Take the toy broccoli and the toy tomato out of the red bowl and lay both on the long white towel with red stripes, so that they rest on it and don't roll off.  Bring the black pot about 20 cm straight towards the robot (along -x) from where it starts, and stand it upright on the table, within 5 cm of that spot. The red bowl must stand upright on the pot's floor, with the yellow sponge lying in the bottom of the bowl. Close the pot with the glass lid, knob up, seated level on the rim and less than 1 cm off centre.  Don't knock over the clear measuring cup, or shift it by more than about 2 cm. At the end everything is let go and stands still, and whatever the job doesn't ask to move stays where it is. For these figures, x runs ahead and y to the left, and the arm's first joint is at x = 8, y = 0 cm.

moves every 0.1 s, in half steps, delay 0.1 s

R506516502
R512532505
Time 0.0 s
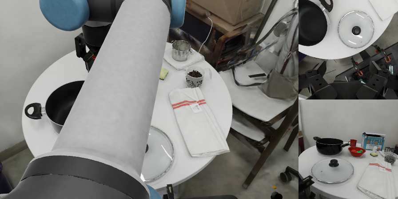C547 R475612378500600497590499456085

R528578510
R541620513
R556664517
R566694518502500501500
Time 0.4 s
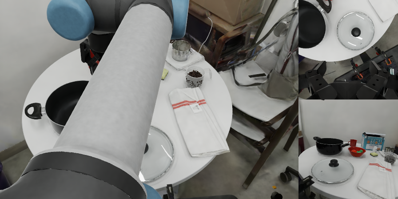C547 R477619379500600497590499456085

R568714518503500500475
R571724517503500500475
R567730516503500500475
R564734514
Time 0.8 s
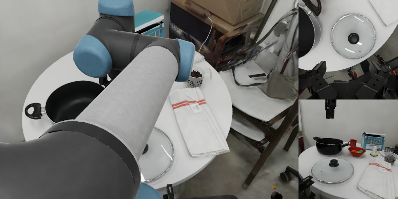C547 R485643382500600499590500456078

R555724509502500501489
R545714506
R531674500
R521638497
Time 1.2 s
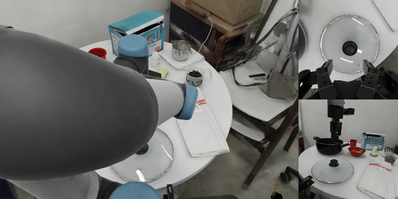C547 R493669385500600500590500456060

R511596493
R505566494
R501540493
R499524494
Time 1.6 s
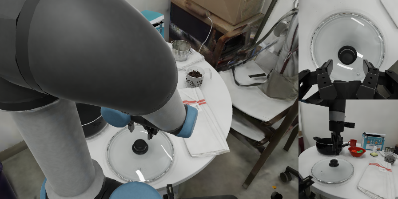C547 R495682385500600500590500456060

R499514494
R499508494
R498506493
R498506493
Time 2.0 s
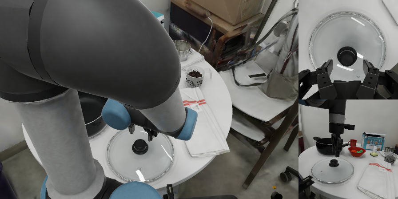C547 R495684385500600500590500456060

R497504495
R498504496
hold
hold
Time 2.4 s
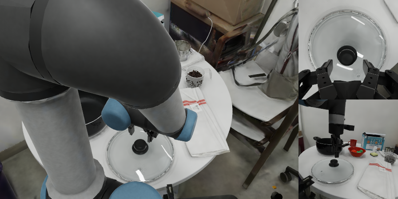C547 R494685384499600500590500456060

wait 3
R497516500
R494536501
R494556498
R494572498
R496570499
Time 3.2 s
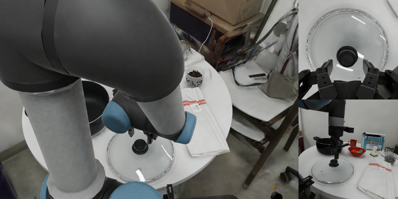C547 R494688384499600500590500456060

R496562499
R497544500
R498528499
R498514499501500498460
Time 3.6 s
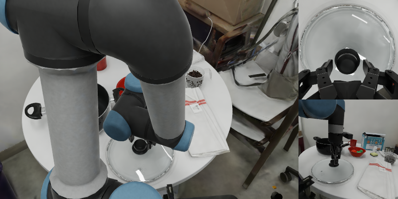C547 R494696384499600500590500456060

R498506499501500498460
R498502499501500498460
hold
R498500499500500500460
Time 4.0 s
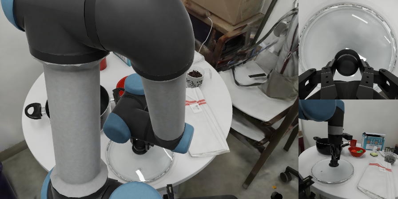C547 R494697384500600500590500456043

R498496499500500500460
R498496499500500500460
R498496499500500500460
hold
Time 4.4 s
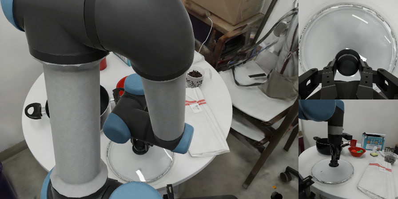C547 R494697384500600500590500456041

hold
hold
hold
R507486501
R514472499
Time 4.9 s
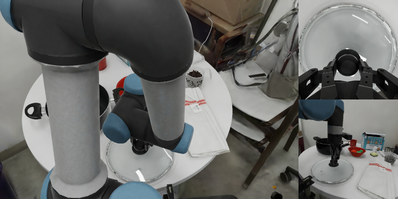C547 R494697384500600500590500456041

R549470494
R584470489
R595486488
R595502488
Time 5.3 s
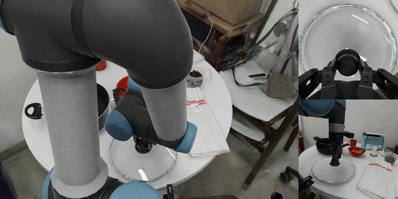C547 R498693383500600500590500456041

R572516492
R549526494
R528522497
R515518497
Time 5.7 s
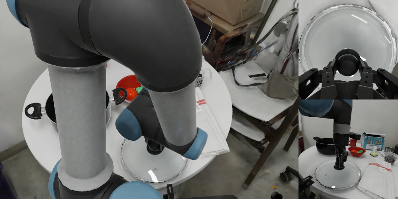C547 R507694382500600500590500456041

R508512499500500500518
R504506498500500500518
R503504500500500500518
R503504500499500502518
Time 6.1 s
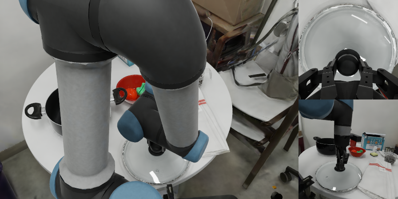C547 R508696382500600500590500456043

R503504500499500502515
hold
hold
hold
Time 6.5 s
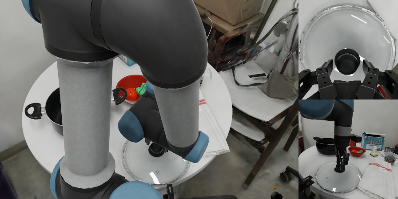C547 R509696382500600500590500456059

hold
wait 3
R500482500
R500466500
R484424510
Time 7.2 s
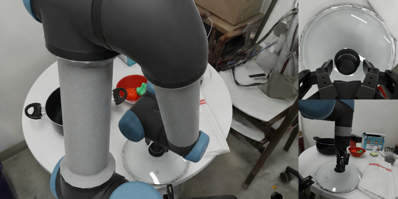C547 R509696382499600500590501456060

R468388520
R430370544
R395360564501498498500
R361372583501498498482
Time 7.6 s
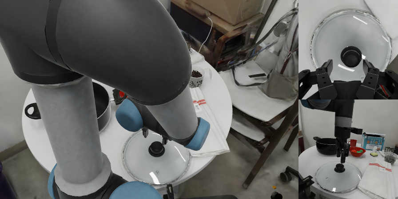C547 R505685384499600500590501456060

R338386595501498498482
R321410604501498498482
R309428609
R314458606500498500495
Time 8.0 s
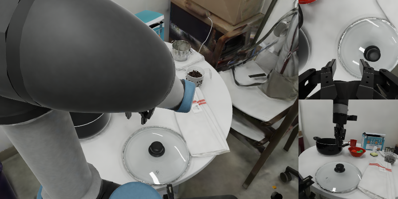C547 R488671395500600500590500457044

R322482602
R360506579
R393524560
R431528536
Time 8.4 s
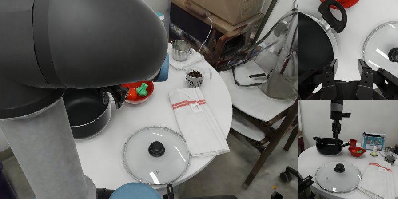C547 R468668407500600500590500457042

R459528521
R477520512
R488512505
R492506504
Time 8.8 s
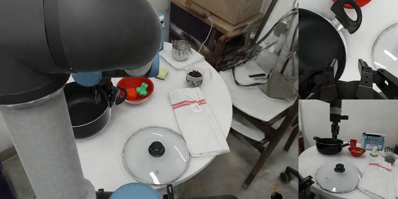C547 R461671411499600499591500457042

R496502502
R496502502
hold
hold
hold
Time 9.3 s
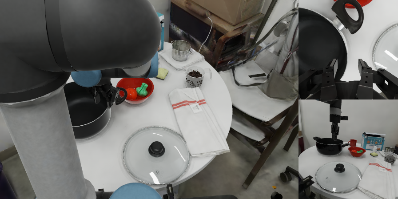C547 R461672411499600500591500458042

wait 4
R500512500
R498526499
R498554499
R498578496
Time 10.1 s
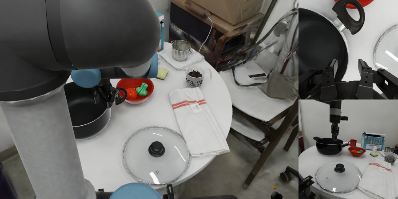C547 R461673411499600500591500458042

R498586496
R499584494
R499570494
R499556494
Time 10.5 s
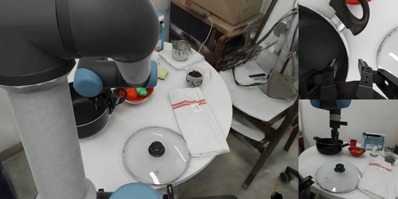C547 R460682412499600500591501458042

R499538494
R499524494
R499514494498498499460
R501508496498498499460
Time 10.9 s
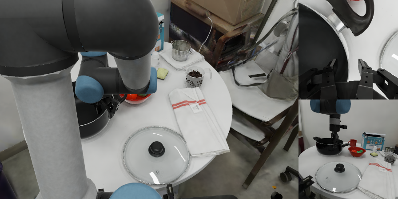C547 R460687411499600500591501458042

R501504496498498499460
hold
R501500498500500500472
R501498498500500500488
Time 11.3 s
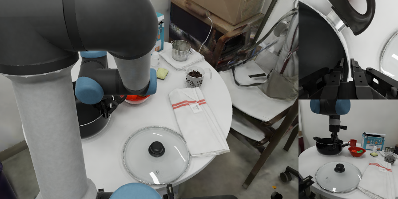C547 R460688411500600500591500458008

R500498500500500500495
hold
hold
R500484500
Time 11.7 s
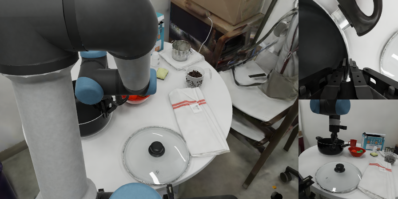C547 R460688411500600500591500458004

R501472498500496500496
R513456475500480500496
R525442454500466500496
R542444421502442501496
R554452394502422501496
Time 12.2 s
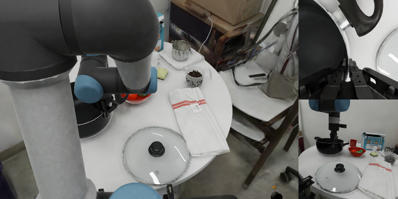C547 R461684408500600499594499465004

R562470378502412501496
R567486369502406501496
R559506382502416501496
R553520398503430500496
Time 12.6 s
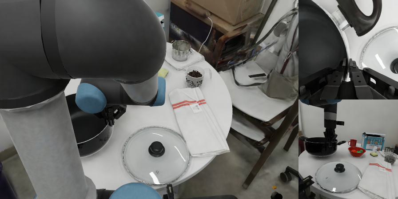C547 R468681394500600498600500498004

R537530430503450500496
R526536456503466500496
R515532479503480500496
R508528491503488500496
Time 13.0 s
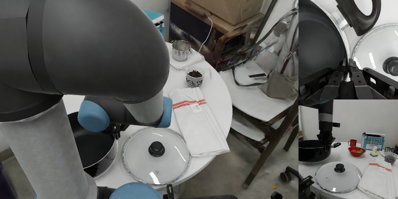C547 R473684383500600499597500523004

R504518498502494501496
R503510503
R503504503502500501532
R502500504502500501532
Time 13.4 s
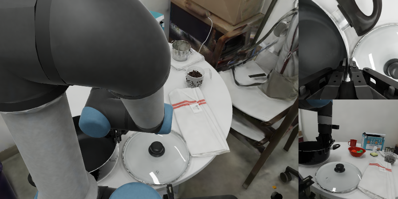C547 R474687382500600499596500527004

R502498504502500501532
R500498503502500501532
R500498503500500500520
R502498501500502500505
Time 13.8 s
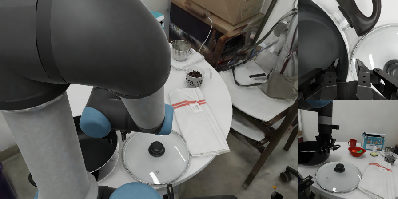C547 R474687383500600500596500527033

hold
hold
hold
hold
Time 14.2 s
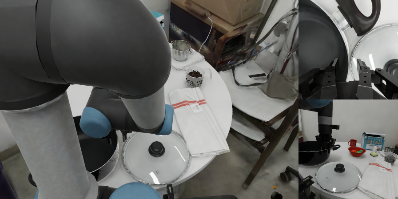C547 R474687383500600499597500526036

hold
R500484500
R500470500
R503444515500512500500
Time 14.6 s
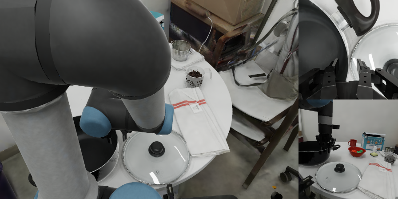C547 R474686383500600499597500526036

R507424529500524500500
R518422575500552500500
R529428615500574500500
R540444655500602500500
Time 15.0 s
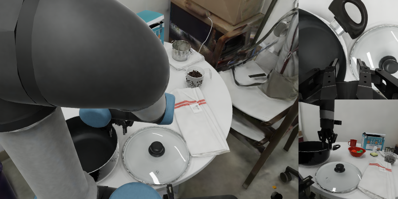C547 R475679386500600500599500516036

R548460683500622500500
R553478697500638500528
R554490701500648500528
R555504704500654500528
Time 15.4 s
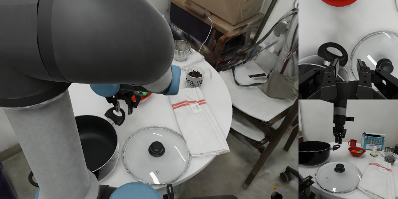C547 R480673407500600500595500469036

R556512705500656500528
R555524706500652500514
R557534708500646500500
R550546687499626502500
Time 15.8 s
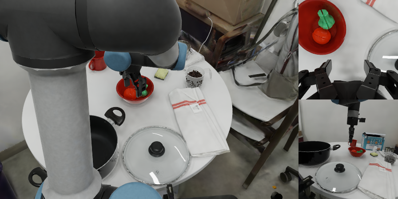C547 R487673432500600500558500418064

R544554669499606502500
R533556626499576502500
R524554590499554502500
R515546557498534499500
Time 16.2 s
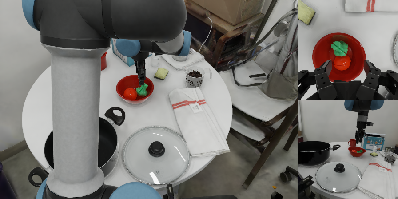C547 R492678452500600500515501401064

R509538533498520499500
R504528517498512499500
R501520508
R500514503
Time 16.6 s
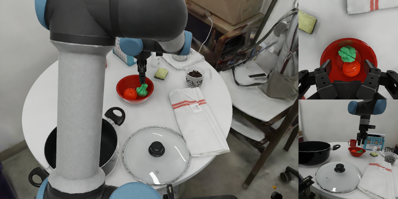C547 R494682458500600500503500400064

R499510502
R497508500
R497506500
R497506500
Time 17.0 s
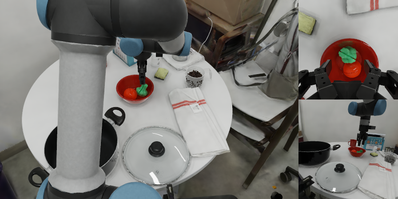C547 R494683458500600500502500400064

hold
hold
hold
hold
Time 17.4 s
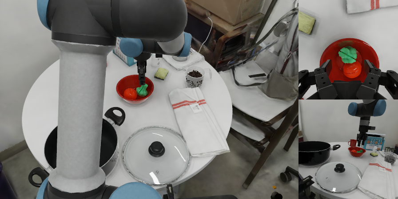C547 R494684458500600500502500400064

hold
R498512499500492500500
R497524497500486500500
R495554496500476500500
R495580496500468500500
R497588495499472502500
R497588495499478502500
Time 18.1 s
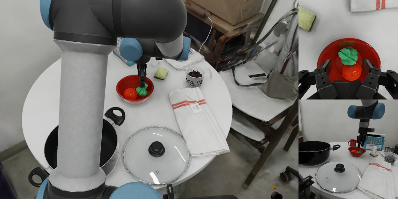C547 R494689458500600500511500401064

R498574496499488502500
R498560496499494502500
R498540496
R499526494
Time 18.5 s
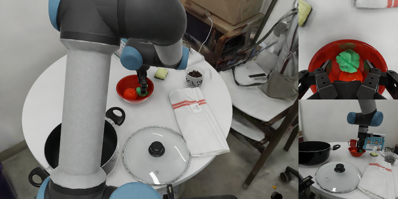C547 R493698458500600500518500402064

R501514496500500500460
R501508496500500500460
R501506496500500500460
R501504496
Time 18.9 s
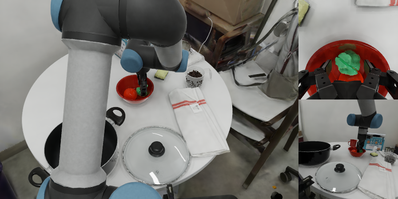C547 R493700458500600500518500402057

R501504496500500500460
R500502497500500500461
R500502497499500502460
R500502497499500502460
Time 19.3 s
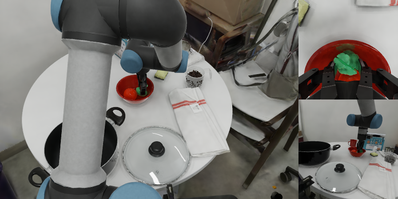C547 R493700458500600500518500402039

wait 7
R500484497
R500468497
R508424491
R516382484
R550364453
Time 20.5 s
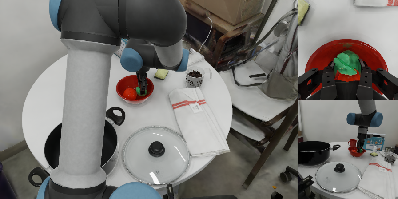C547 R493697457500600500518500402039

R582360420
R616388385
R638416362
R653452346
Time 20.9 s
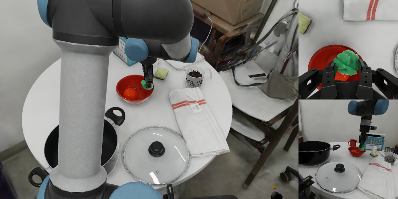C547 R501682449499600500518500402039

R660478339
R662502336
R663518334
R662534336
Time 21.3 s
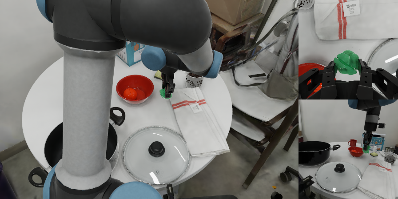C547 R520679431499600499518500402039

R661548337
R646560351
R633568364
R602570395
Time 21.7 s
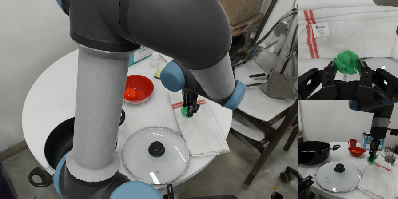C547 R539685412499600500518500402039

R575572422
R546564450
R527554470
R514542483
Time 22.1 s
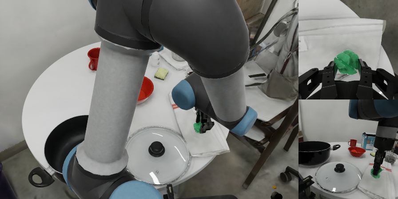C547 R549693401499600500518500402039

R508532491
R504522495
R503512497
R501506498500500500518
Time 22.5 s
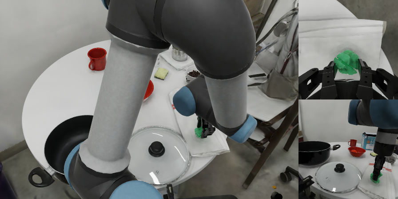C547 R551697400499600500518500402039

R501502498500500500518
R503500500500500500518
R503500500500500500518
R503500500500500500515
